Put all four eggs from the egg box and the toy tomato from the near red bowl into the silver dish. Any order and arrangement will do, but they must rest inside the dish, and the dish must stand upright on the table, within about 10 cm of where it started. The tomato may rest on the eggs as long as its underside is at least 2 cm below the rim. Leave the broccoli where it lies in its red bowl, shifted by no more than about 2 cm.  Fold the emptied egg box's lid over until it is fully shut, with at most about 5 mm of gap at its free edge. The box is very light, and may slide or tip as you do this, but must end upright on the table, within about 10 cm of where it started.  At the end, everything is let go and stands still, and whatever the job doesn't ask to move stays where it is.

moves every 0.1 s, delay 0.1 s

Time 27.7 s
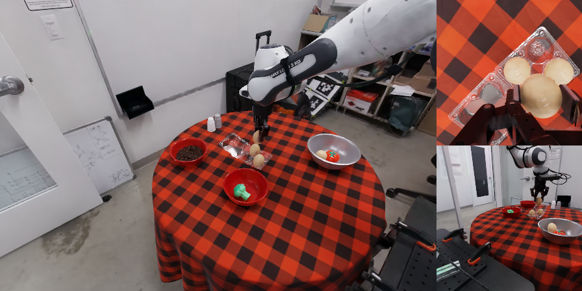C539 R537632425498600501514501401044e597517332

R606494481
R603493480
R601491479
R599489480
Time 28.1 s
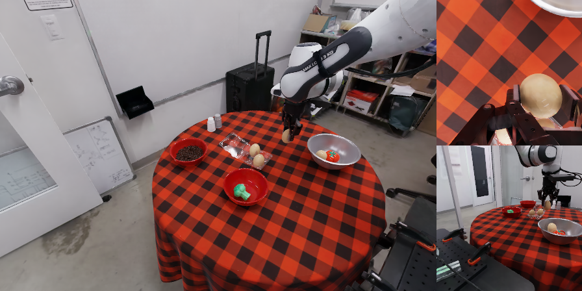C539 R567633426499600500514500401044e607508331

R598488480
R596489481
R590489481
R583490481
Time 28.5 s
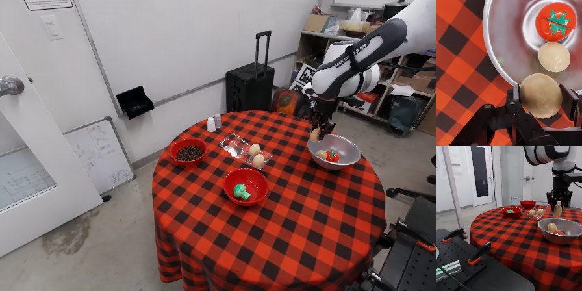C539 R595633425500600500514500401044e617502329

R564490482
R547491482
R526491483
R511491484
